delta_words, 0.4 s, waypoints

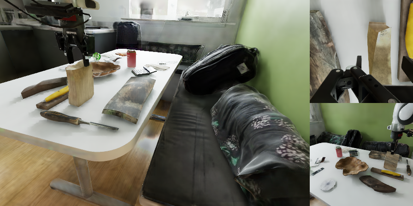R -267 145 548, -2 100 -1, -95 -1 32, 66. Camera 302, 3 47 88, 100 -6 0

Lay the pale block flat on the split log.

R left 2 down 32 away 5 tipaway 1 cw 1 tipleft 1
